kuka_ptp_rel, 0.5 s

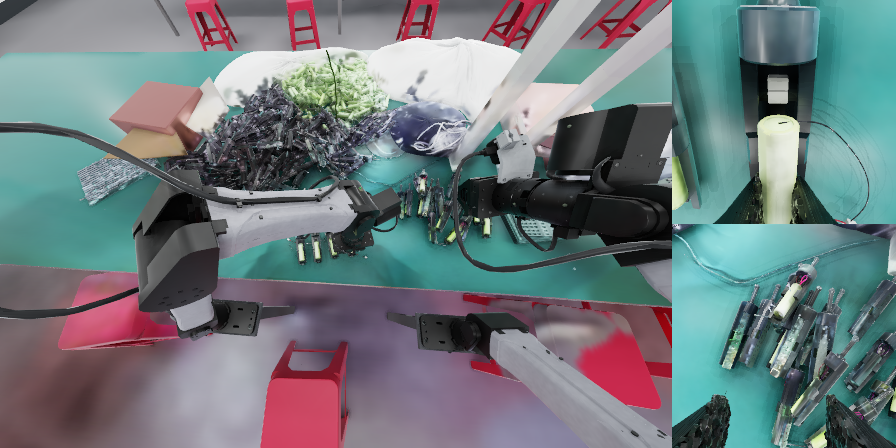R joints 5 60 57 -48 -5 -6, 284 -268 216, 61 14 -78, 22 -97 1, 46. L joints -59 122 88 -56 0 -72, 206 -29 30, 0 0 -100, 22 -97 0, 14. Camera 48 -14 563, 39 5 -92, 6 -100 -3

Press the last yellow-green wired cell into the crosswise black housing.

R: GRIP(45.7)
L: PTP_REL {A1 0.13, A2 0.16, A3 0.13, A4 0.13, A5 0.10, A6 0.13}
L: GRIP(28.5)
